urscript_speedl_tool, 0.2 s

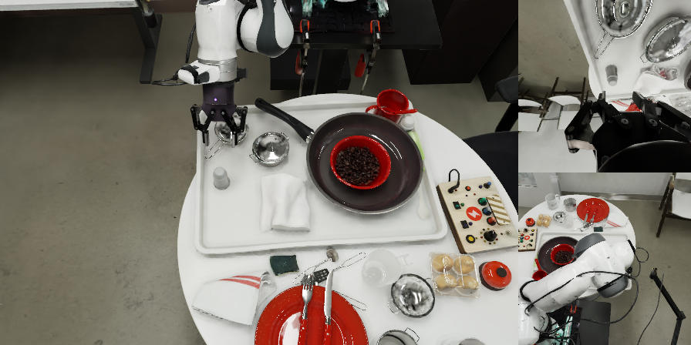R -108 834 510, -3 84 -55, 100 -3 -10, 64. Camera 980, -1 89 46, 100 1 0

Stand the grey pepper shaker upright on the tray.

speedl(in_tool([-0.004, -0.001, -0.002, 0.00, 0.00, 0.00]), a=5)
rq_move(69)
